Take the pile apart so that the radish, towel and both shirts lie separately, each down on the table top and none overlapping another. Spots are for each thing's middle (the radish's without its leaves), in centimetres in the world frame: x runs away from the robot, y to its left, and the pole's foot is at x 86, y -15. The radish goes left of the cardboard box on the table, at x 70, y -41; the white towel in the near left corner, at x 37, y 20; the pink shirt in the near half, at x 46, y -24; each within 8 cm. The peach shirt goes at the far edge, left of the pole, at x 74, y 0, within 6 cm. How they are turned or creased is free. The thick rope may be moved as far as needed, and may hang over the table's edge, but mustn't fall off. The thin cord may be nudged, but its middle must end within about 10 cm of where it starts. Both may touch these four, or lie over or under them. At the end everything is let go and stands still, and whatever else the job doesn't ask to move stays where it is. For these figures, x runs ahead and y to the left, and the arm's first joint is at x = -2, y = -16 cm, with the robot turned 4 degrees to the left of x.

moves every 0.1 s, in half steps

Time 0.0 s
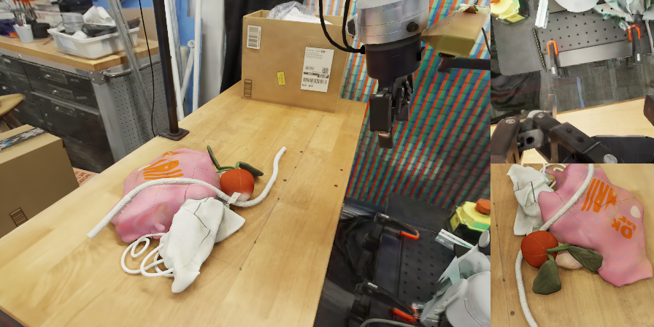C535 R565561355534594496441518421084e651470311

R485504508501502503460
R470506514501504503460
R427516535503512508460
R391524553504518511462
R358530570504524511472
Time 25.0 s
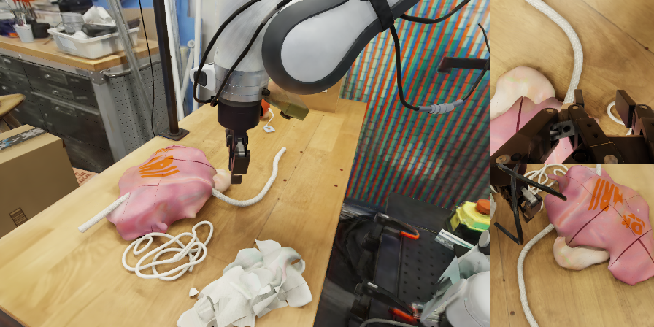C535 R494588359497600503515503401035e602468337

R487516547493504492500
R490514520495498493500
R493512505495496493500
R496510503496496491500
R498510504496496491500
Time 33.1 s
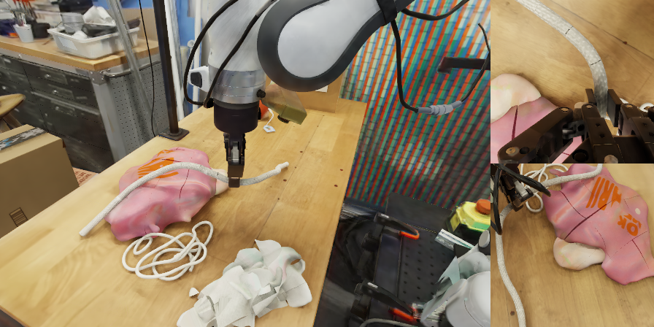C535 R492587350499600500504500400014e600469336

R379502379501538498490
R366506370500542496490
R358508368501544494490
R354510373501546494490
R354518380503548495490
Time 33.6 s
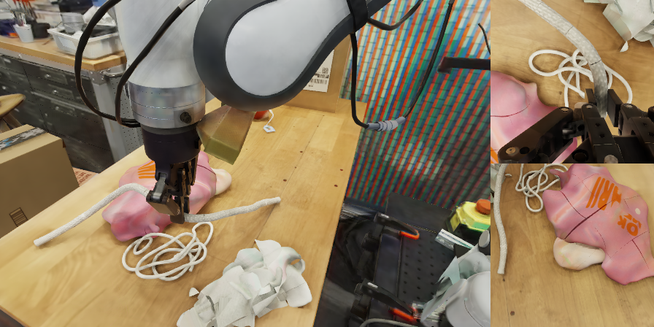C535 R473585326498600498483498402014e587475338

R355526387503550495490
R382556418504538496490
R407582444507528495490
R439606478507518495490
R461618498509512496490
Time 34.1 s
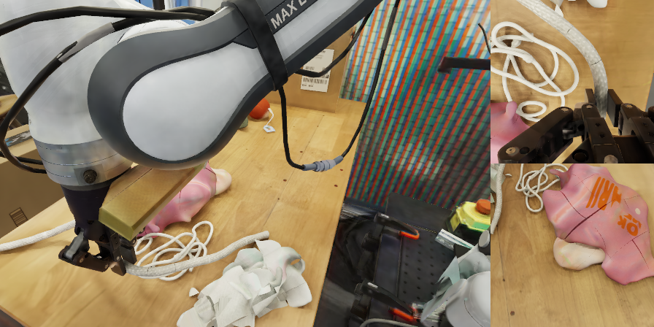C535 R455594308500600497463497407014e568490336

R472604506508508497490
R476588508508506502490
R478556504507504504528
R480530504509504504528
R482514504510504503527
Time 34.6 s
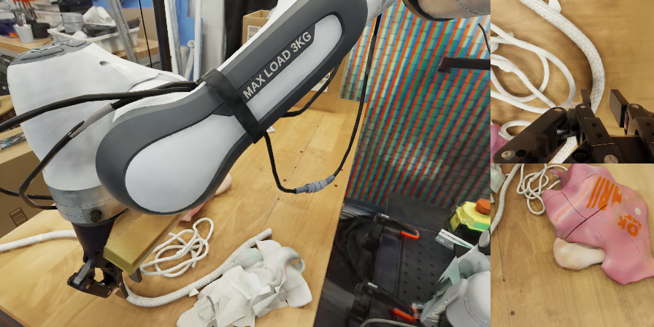C535 R454606308502600496462497408028e563496336

R482510504510504503518
R484510505510504503509
R487512507510504503500
R489514504508502502500
R493510501
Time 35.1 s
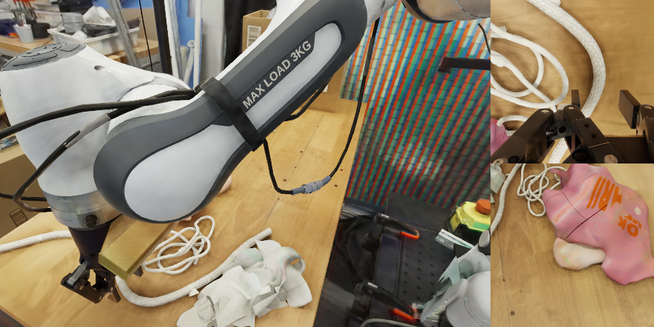C535 R453607309500600500460500408042e562496335

R494506499
R496502500
hold
hold
hold
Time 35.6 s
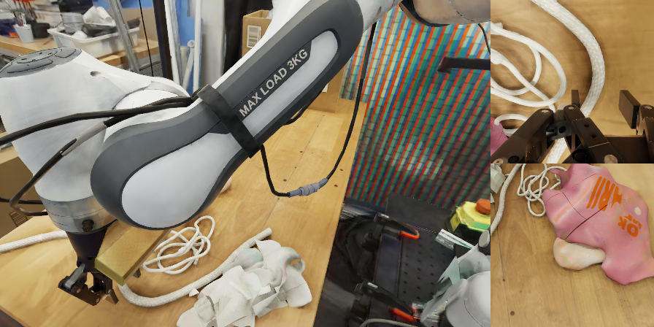C535 R452608309500600500460500408042e561497334

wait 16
R504482502
R504462502
R503412504
R504368504
R510360552500496496540
R515372595498492495540
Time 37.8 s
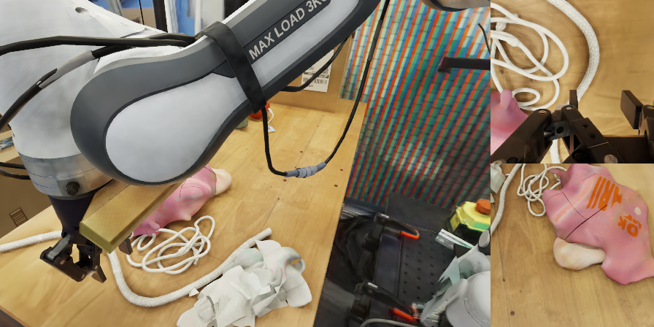C535 R450592312497600502461501408050e565492335

R517418640496486494539
R517460667495484493529
R517490676495482493520
R518502674495482493512
R519502668495480493500
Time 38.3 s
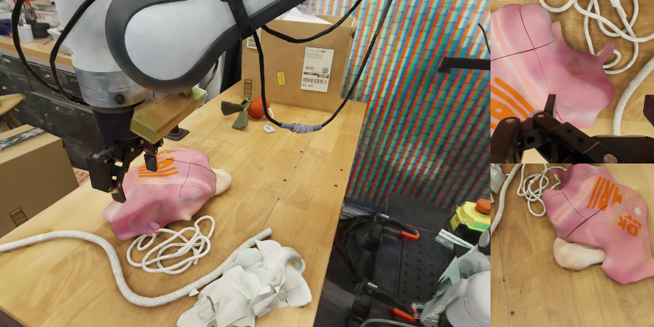C535 R451585346498600503469502405084e570489345

R514500664495480493500
R509498657494480495500
R502498653492482494500
R497498617491486496500
R492500583491488496500
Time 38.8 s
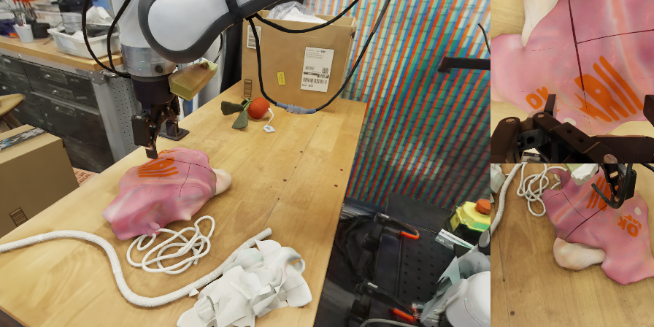C535 R454585377499600504479503402084e572491354

R489502539491492496500
R489500508493494496500
R490498493493496496500
R494498490493496496500
R494496490493498496500
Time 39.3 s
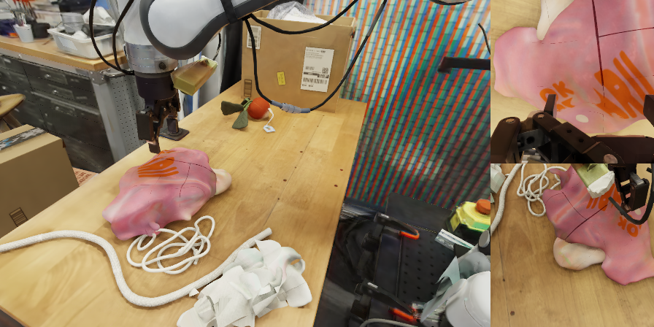C535 R453585381498600503481503402084e571493356

R496498491493498496500
R494498495495498497500
R494500499
R496500503
hold
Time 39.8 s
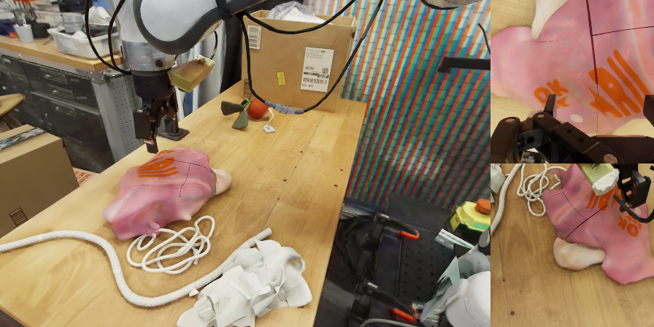C535 R453585379500600500482500402084e569494356

hold
hold
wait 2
R502512496
R503524495
R500560487500502500500
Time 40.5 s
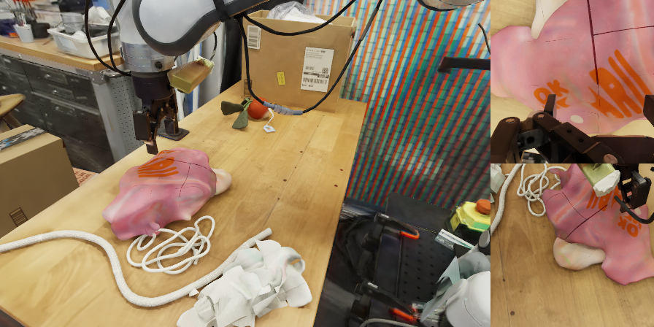C535 R453586379501600499483500402084e568496356

R498594481502504501500
R496608485
R495610488503506504500
R496588496503506504500
R497566501504506504500
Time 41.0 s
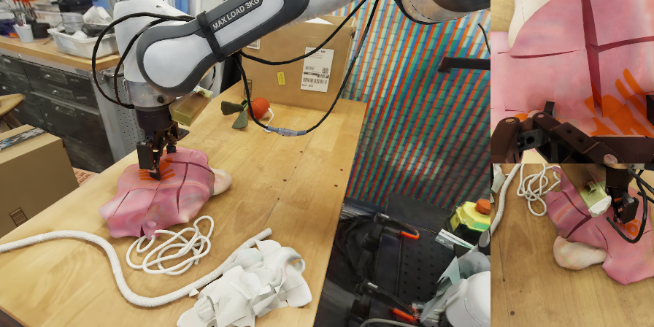C535 R453601377502600498483498401084e565500357

R497548501504506504460
R500538500504506504460
R500532500505506503460
R503536499505504503460
R506540501504504500460
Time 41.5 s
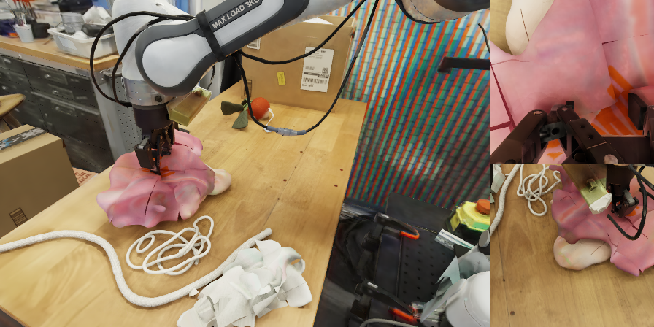C535 R450600377499600499483499402047e565500356

R513554502503504499460
R516562504504504497460
R518566505502504496467
R520570505502506496474
R521574504502506496477
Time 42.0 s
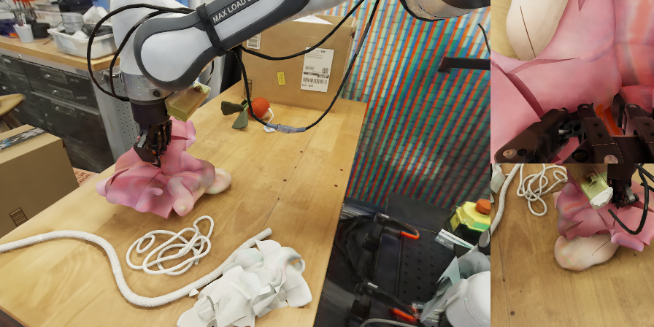C535 R450597377498600500483499402020e566499356

R521560502500504496479
R521544502500504496480
R521514502500504496481
R522484500500504496482
R521440499500504496483
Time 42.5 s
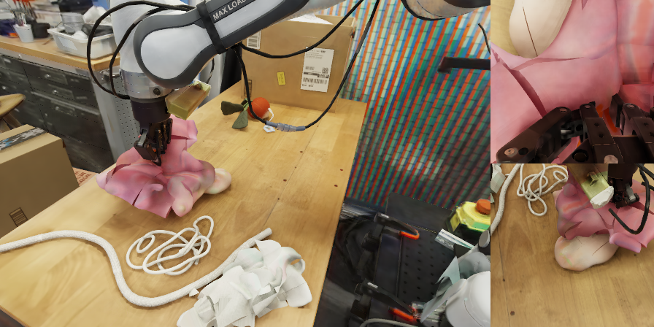C535 R450596377499600500482500402017e566498355

R519398498500504496490
R515364496
R513346496500504500485
R511370492500502500486
R511402492500500500486
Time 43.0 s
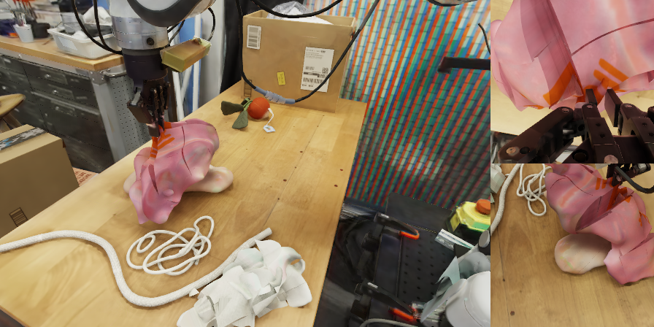C535 R451575378500600500480500402014e569493354

R508448493
R506478496
R505496498
R505500498
R505498498
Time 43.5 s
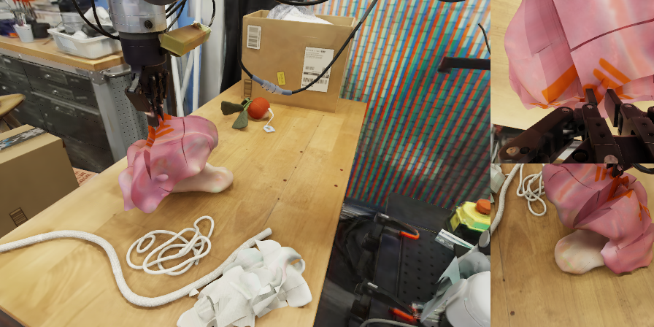C535 R452569377500600500481500402013e570492353

R505498498
R504498497
R505498498
R504500500
R505500503
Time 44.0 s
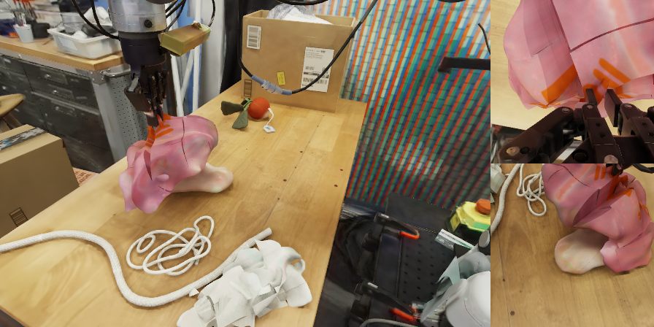C535 R452569377500600500481500402013e570492353

R505500503
R504502502
R504500500
hold
hold
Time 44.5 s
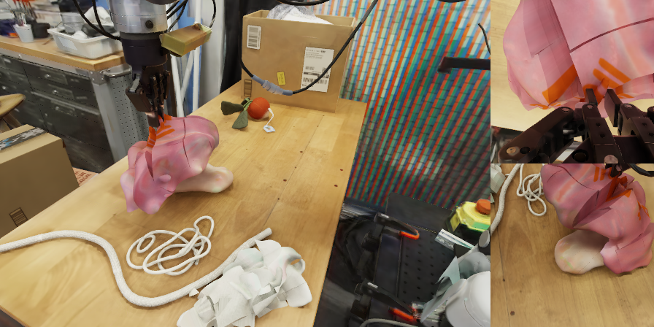C535 R452569377500600499481499402013e570492353

hold
hold
hold
hold
hold
hold
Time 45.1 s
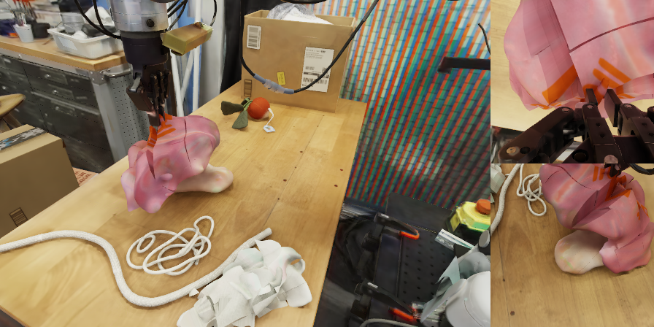C535 R453568377500600500481500402013e571491353

R513502509
R529502517503502504490
R574504535505502507490
R614502550508502511490
R654502559510502512490
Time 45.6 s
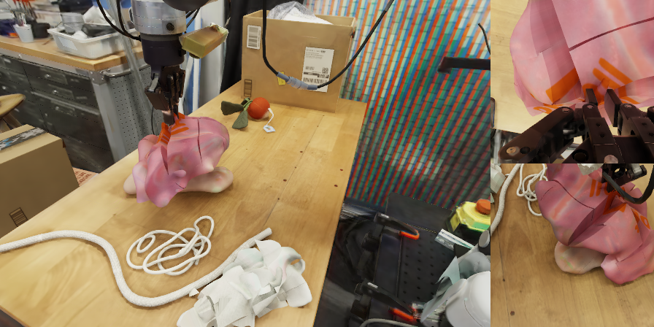C535 R461570383498600503480502402013e579484352

R681500559510502512490
R695498558509502513490
R698500555511502514490
R696500556508500511490
R691498556506500510490
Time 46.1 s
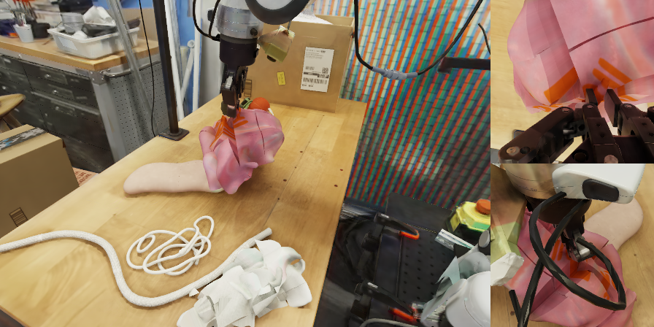C535 R495571397493599509478507403013e603469343

R684496557503500508490
R677494558501498507490
R668498558501498507490
R659504557501498507490
R621532545500498509490
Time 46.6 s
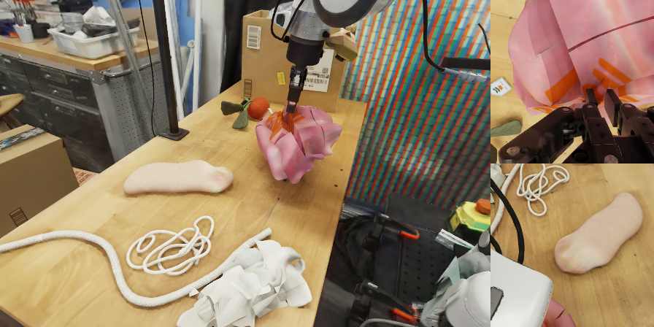C535 R530573410494599509477508403013e619464332

R583558531500498509490
R537586516501496507490
R505604507501496507490
R486612506499496506490
R479618510
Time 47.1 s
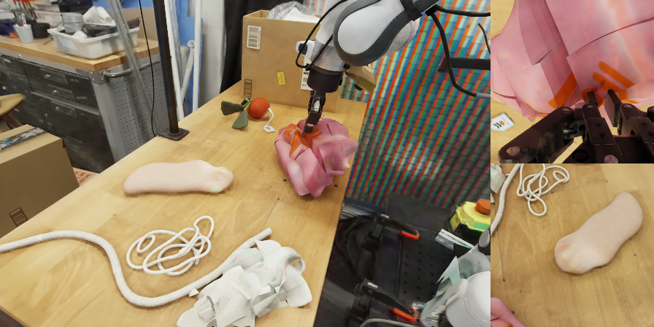C535 R540590411492599510477508403013e619465333

R475604514
R474588516
R475556519501498503540
R477530520501498503540
R479512519503498504540
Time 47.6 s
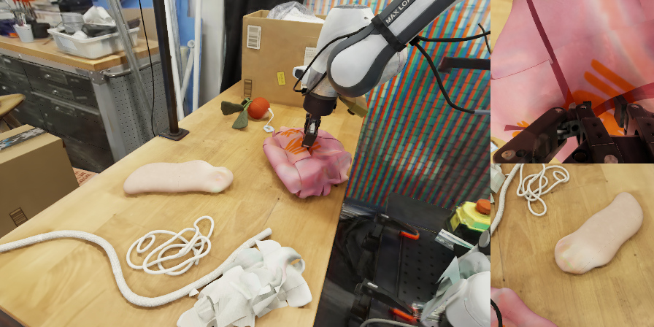C535 R540602410491599509477507403028e613466341

R479506519503498504540
R482506518502498501540
R483506516502498501540
R484508514500498500534
R487510512500498500525
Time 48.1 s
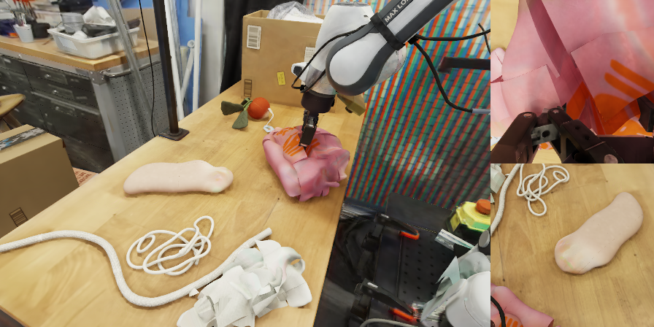C535 R538600412489599511478508403064e613466341

R494516504498498499519
R498522499497498496515
R501524498497498496512
R504528496496498496510
R506530492496498496508
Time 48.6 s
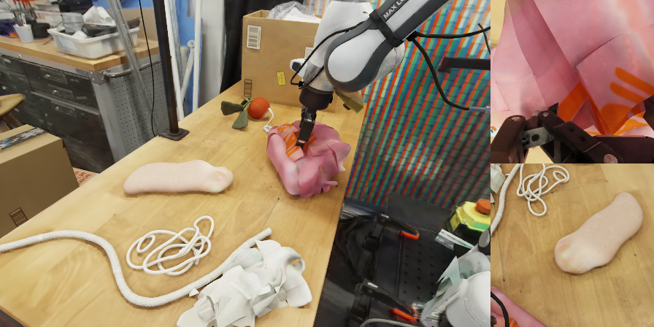C535 R536599414488599512478509403078e613466341

R506532492496500496506
R509534491496500496500
R510536489494500495500
R511536487494500495500
R511536487494500495500
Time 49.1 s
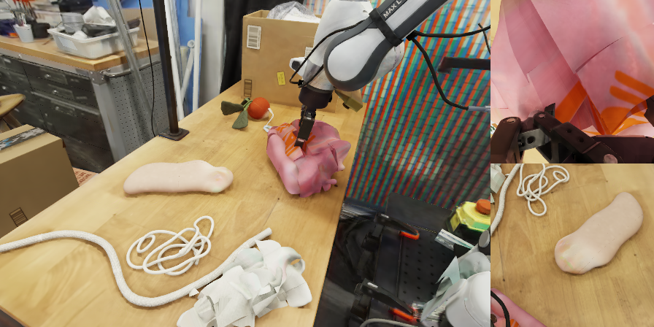C535 R536598414488598512478509403083e613466341

R511536487494500495500
R511536487494500495500
R511536487494500495500
R511536487494500495500
R504522496
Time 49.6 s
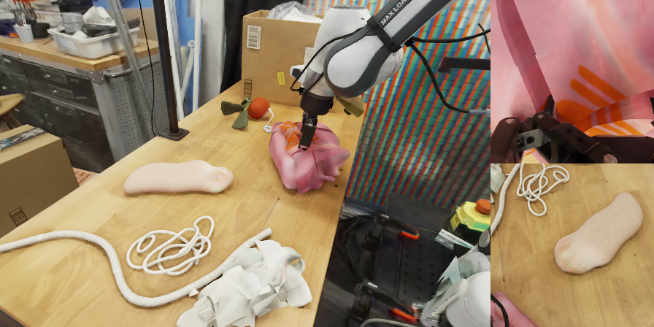C535 R538602412490599510478507403084e612467342

R496504504
R492492507
R490488506
R493490505
R496492504
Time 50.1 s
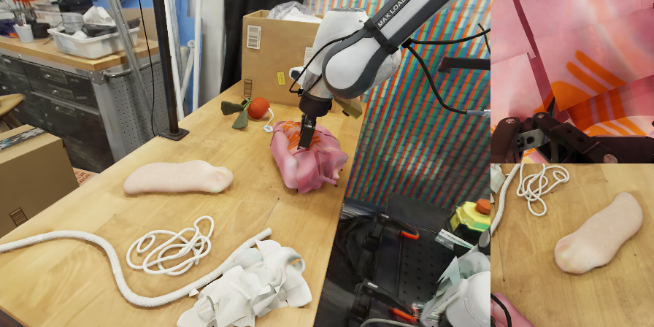C535 R537603412490599509478507403084e611467344

R499494502
R503482499
R504466496
R504424487
R505388478
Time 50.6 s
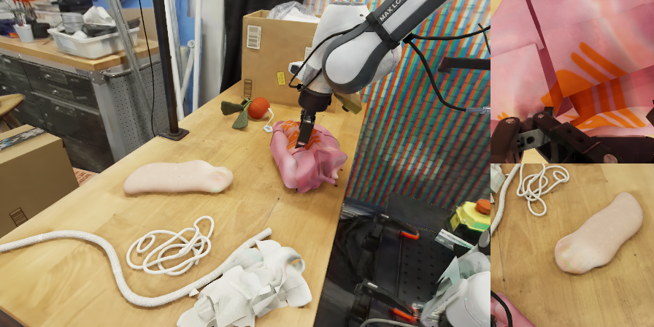C535 R536600414489599510478508403084e612467342

R464392451497494496481
R422410427494490495481
R385450409493488492485
R363484402489488490494
R356504408490490488500
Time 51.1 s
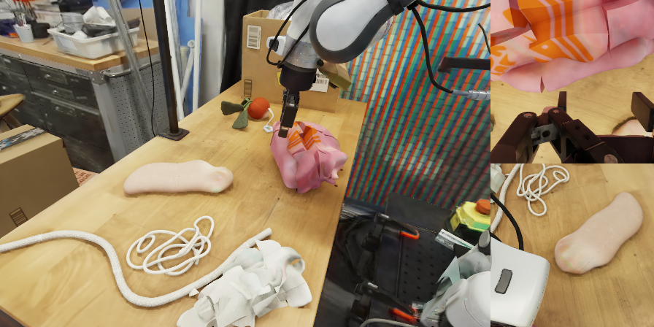C535 R522584403490599510486508401064e615465335

R352516417488490487500
R348520424488490487500
R344520426488490487500
R344518428490490488500
R341516425491490487500
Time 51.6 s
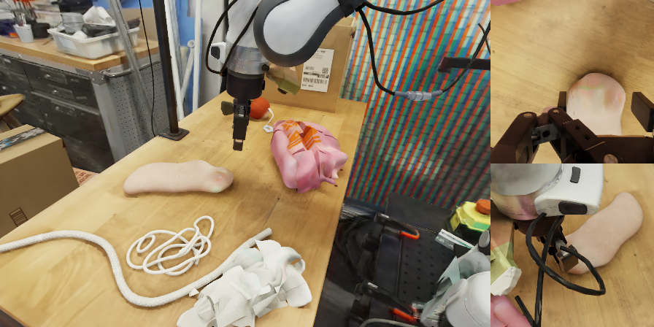C535 R492585385494600505498505400064e599471343

R346516427491492487500
R352514430490492488500
R381514447492496489500
R410512461491498491500
R447508480493502492500
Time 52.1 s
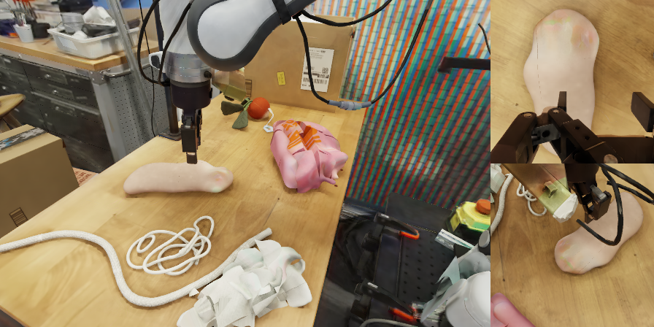C535 R471587374497600502505502400064e584479349

R471504490495502493500
R489500495496504494500
R496496491498504495500
R499496488497504496500
R502496487497504496500
